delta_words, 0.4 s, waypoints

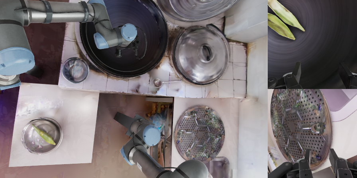R 736 1132 -535, 46 74 49, -52 67 -53, 34. L 214 1103 297, 1 100 1, -1 1 -100, 65. Camera 1551, 28 96 4, 96 -28 0

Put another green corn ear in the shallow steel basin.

R right 0 open 1 L right 63 down 14 away 140 ccw 1 open 9
